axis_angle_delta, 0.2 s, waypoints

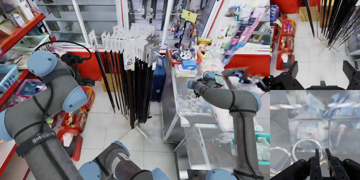R 782 -526 16, 0 0 -100, -1 -100 0, 15. L 372 370 632, 49 3 -87, -1 -100 -4, 87. Camera -64 76 1142, 63 4 -78, 5 -100 -1

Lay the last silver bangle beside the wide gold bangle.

right position: -0.1 0.0 1.0; gripper: 1.5
left gripper: 8.8
